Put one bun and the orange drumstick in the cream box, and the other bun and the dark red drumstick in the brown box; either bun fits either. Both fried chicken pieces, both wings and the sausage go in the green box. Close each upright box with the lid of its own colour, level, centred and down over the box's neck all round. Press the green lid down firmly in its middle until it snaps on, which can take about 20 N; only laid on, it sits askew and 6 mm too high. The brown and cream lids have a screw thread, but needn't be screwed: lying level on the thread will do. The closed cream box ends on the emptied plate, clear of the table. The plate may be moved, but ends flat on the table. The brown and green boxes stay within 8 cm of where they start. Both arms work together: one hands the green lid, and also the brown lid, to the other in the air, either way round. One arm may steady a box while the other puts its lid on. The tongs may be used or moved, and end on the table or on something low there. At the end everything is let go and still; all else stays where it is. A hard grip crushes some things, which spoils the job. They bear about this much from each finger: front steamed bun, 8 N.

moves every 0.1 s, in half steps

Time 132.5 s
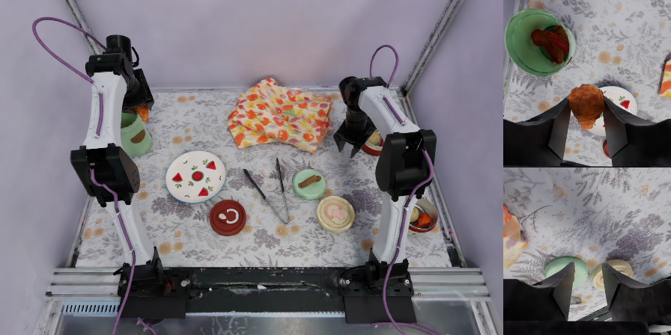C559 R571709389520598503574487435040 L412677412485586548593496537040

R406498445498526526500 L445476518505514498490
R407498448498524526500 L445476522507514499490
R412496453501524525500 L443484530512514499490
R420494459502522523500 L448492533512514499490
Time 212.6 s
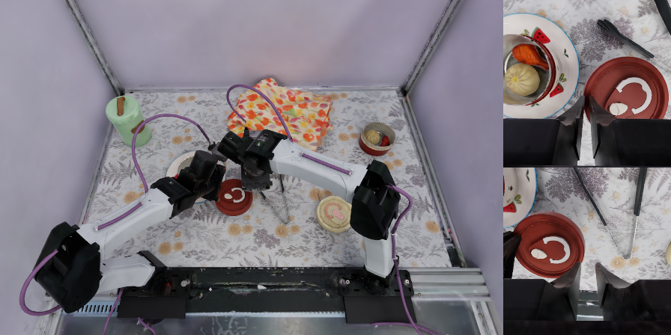C559 R499701354496593537600502507022 L471708361530572563590500457008

R529500514531496504500
R515498519542494505500
R499492524548494506500
R474492521550492507500
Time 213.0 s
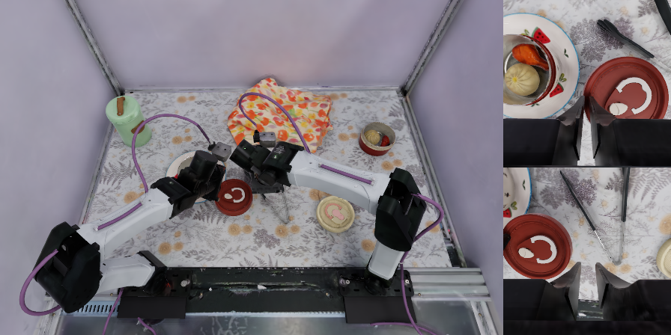C559 R504700354493586550600503509022 L471708361530572563590500457008

R464496518545492504500
R464498518540496504500
R474500521530498501500
R480500519524500501500
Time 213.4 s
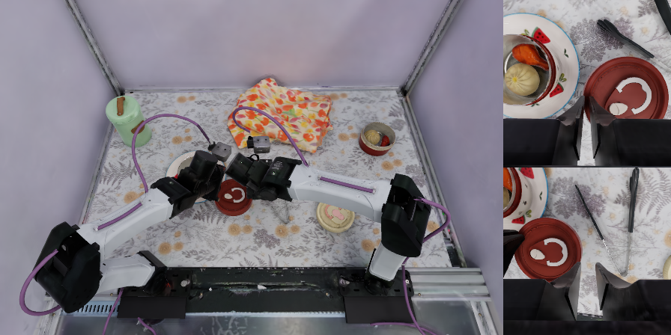C559 R500699354489577562599504513022 L471708361530572563590500457008

R480498517521500502500
R479500512521498502500
R481504506521498499500
R484504506518498500500
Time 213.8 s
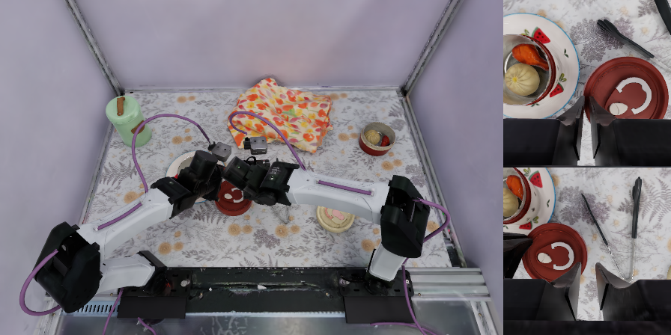C559 R497698355488573567599504514022 L471708361530572563590500457008

R489502508514500498500
R493504510512500499500
R496506509510500498500
R496506509508500497500
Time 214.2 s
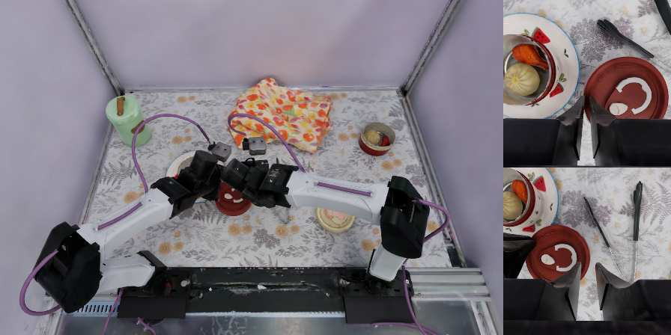C559 R496698355487571569599505514022 L471708361530572563590500457008

R496508507506500496500
R497508505506500496500
R497510505506500496500
R498510504
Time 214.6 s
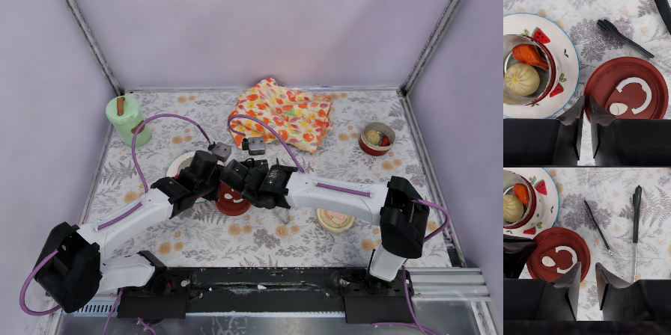C559 R496697356487569571599504514022 L471708361530572563590500457008

R499510502
R499508502
R500508500
R500510500
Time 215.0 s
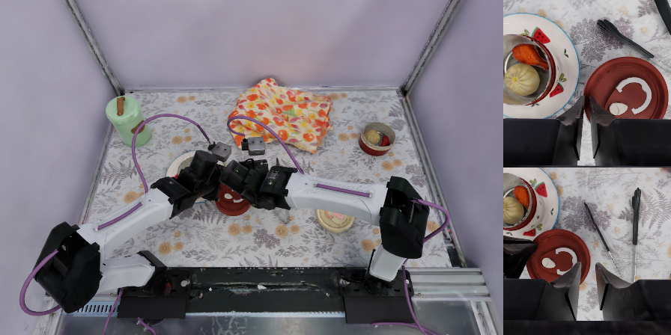C559 R496697356487568572599504514022 L471708361530572563590500457008

R501510498
R501510498
R501506498
hold
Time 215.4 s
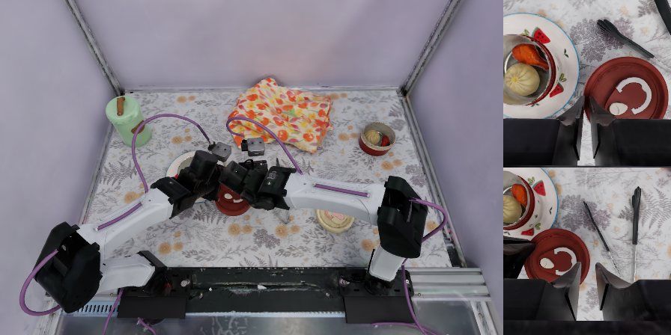C559 R496698356488568572599503514022 L471708361530572563590500457008

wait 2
R501508498
R499514497
R499526497
R496532498500500500500
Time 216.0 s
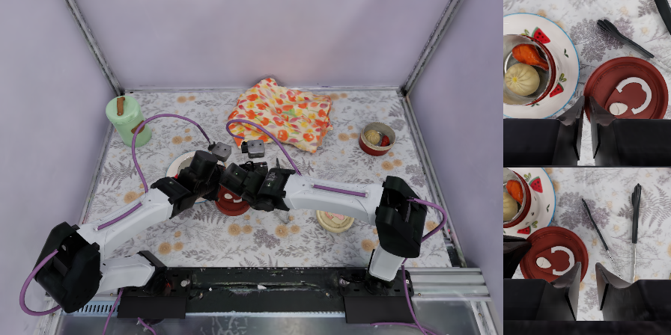C559 R496701356489569571599501514022 L471708361530572563590500457008

R496524500
R493520501
R492516503
R492516503
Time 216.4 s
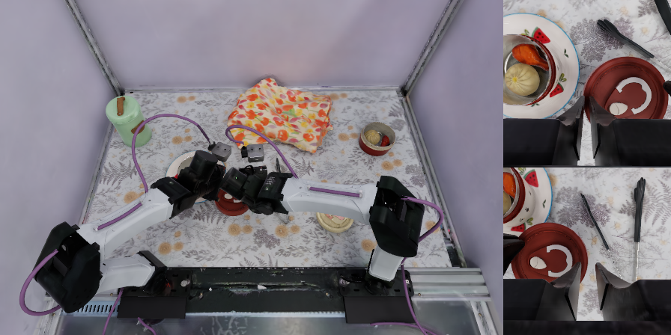C559 R496705355489569571599501514022 L471708361530572563590500457008

R495514502
R494512504
R494512504
R494510504
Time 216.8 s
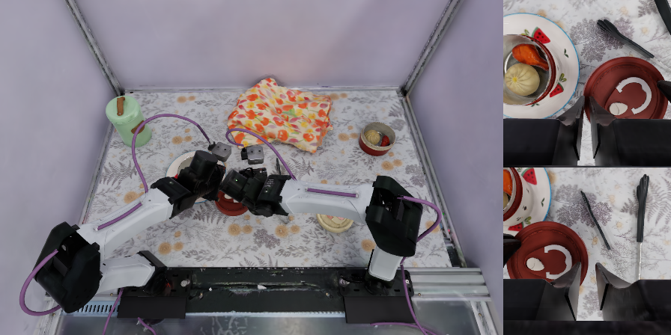C559 R496707355489569571599501514022 L471708361530572563590500457008

R496510503
R496506503
R496502503
R496500503
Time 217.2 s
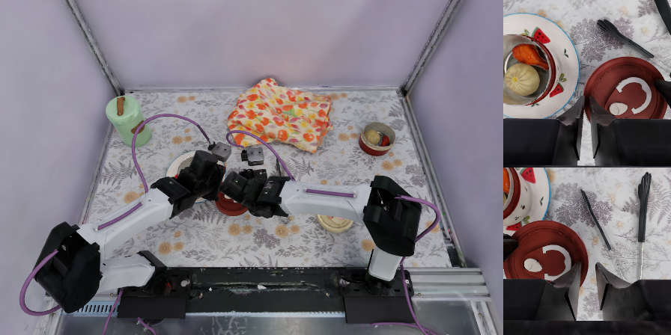C559 R496709355489569571599501514022 L471708361530572563590500457008

R496498503
hold
hold
hold
hold
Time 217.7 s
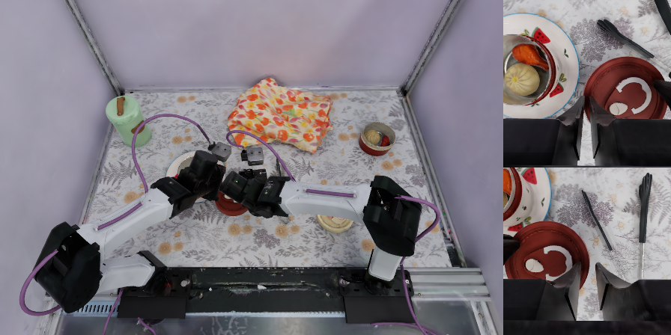C559 R496709355488569572599502514022 L471708361530572563590500457008

hold
R500500500500500500478
R500500500500500500478
R500500500501500498487
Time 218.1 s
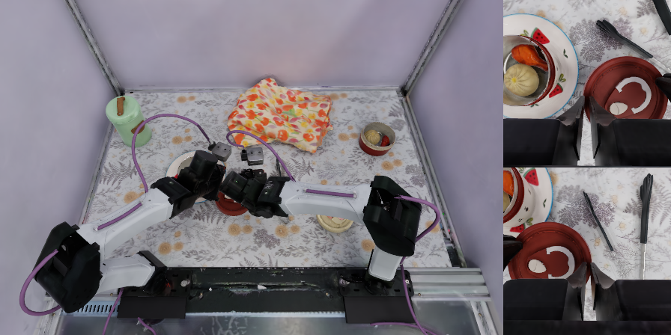C559 R495708356488569572599503514007 L472708361530572563590500457008

R503502499499500497493
R503502499499500497493
R503502499499500497493
hold
hold
hold
hold
hold
hold
hold
hold
R504500500
R504500500
R504500500
R504500500
R504500500
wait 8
L500500500500500500514
L500500500500500500513
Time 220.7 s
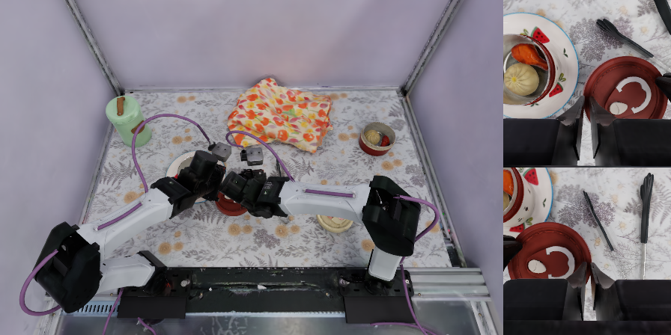C559 R496709355489569571599501514007 L472708360530572562590500457013

L500498500500500500511
R489494504504500506493 L500496500
R483490507504502511493 L497488496
R483490507504502511493 L495478491
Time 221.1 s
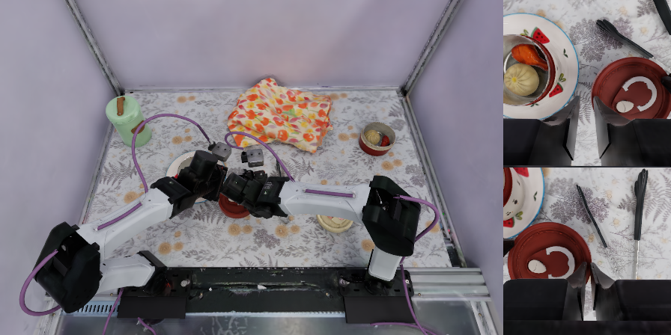C559 R498710355491570571599497515007 L472707361530572563590500457020

R485490508504502511493 L485464481
R484492506504502511493 L471456473
R489494504503502508493 L452460461
R493496501 L435466455493500505500
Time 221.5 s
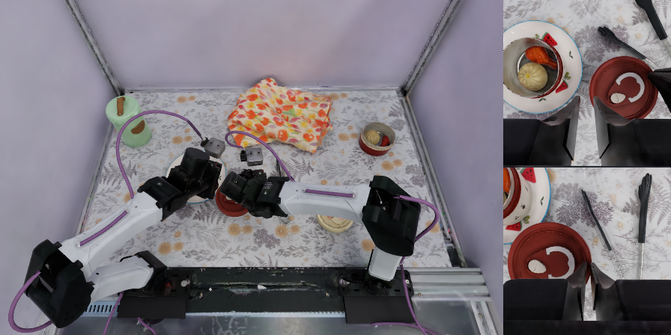C559 R496709355489569572599500515007 L468699359531568566591499458020

R499498502 L436484453490502506500
L446494456488504507500
R513500502 L469506463488508507500
R521500502 L485514471487508505500
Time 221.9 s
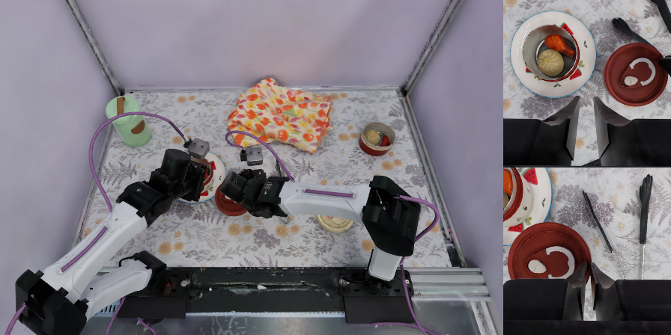C559 R496709356488569572599501515007 L460695355528569567592501461020

R547496508 L497514479489508504500
R569488514 L501512485490506502500
R583470525 L504510487493506501500
R580456532500498504493 L508508488493506501500
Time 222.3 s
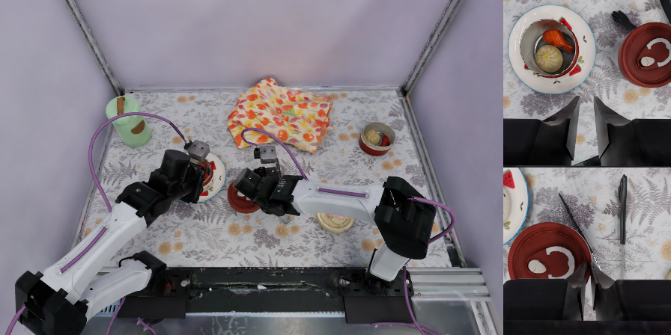C559 R505709358492569572599500511007 L459696354528570565591501459020

R567460526 L509508491495506502500
R566468525497494501493 L522508495495508502500
R567476522496492498493 L536510500495510502500
R564480520495492497493 L541510502495510502500
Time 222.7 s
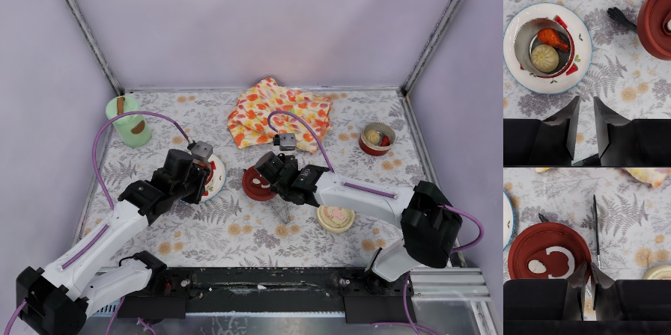C559 R518703365494567574600501506007 L462697353530572562590501456020

R566478523495490497493 L551510505495510502500
R568478524496490500493 L557506510498510499500
R573482524494490499493 L565504512498510499500
R573486524496490500493 L571506514499510497506
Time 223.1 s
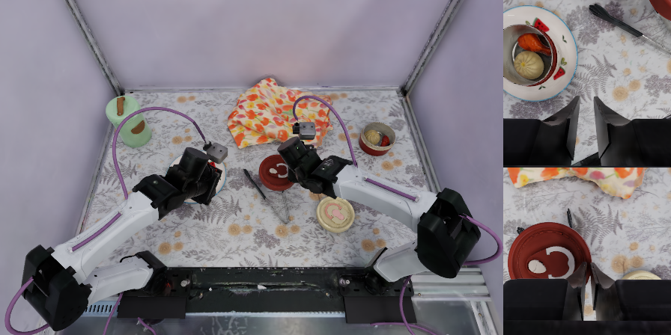C559 R531699371497567574600501503007 L469699353533576556586501448020

R569488527496488500493 L572504517499508497506
R566492525496486500493 L574504518499508497505
R566496528496486500493 L576504517499508497500
R564496529497486501493 L581504517499508497500
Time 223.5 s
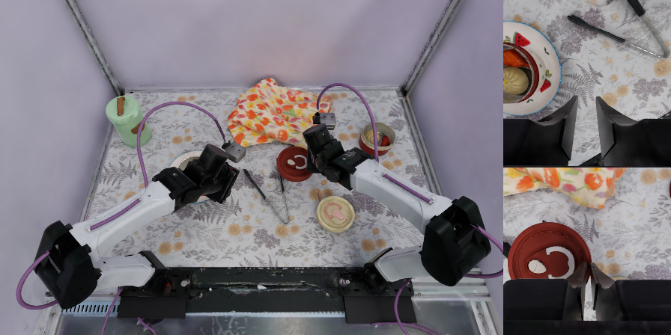C559 R544698377500568573600500500007 L480700354536578551581500442025

R553496524499484502493 L573506515502508496500
R552500525501484503493 L572506513501506498500
R553502528501484503493 L570508512501506498500
R558502535503484504493 L574506512499508497500
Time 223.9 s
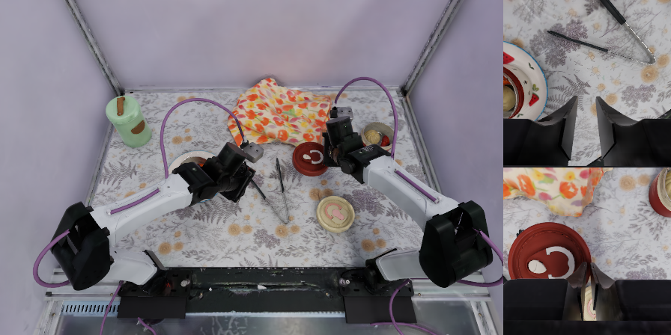C559 R557698382502569572600499498007 L490702355539579548577500436025

R559504538503486504493 L574508512499508497500
R557510539503484504493 L573510509498508499500
R553516537501484503493 L575512505498510499500
R554524540499484502493 L578514505498510499500
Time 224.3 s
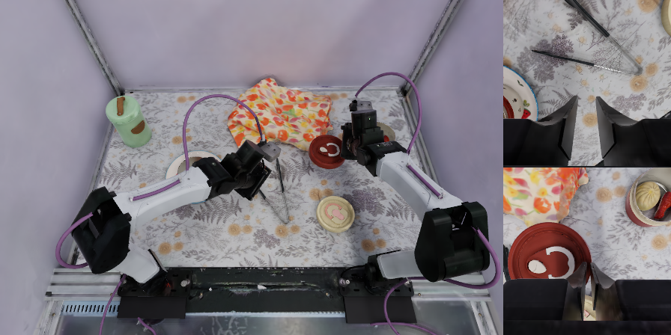C559 R570699388504568573600500495007 L500703357541580544573501432025

R556526541498484504493 L579516503496512498500
R550520540501482503493 L574516503496510498500
R551510545505484504493 L580516501496512500500
R551498551507482504493 L580518499497514501500
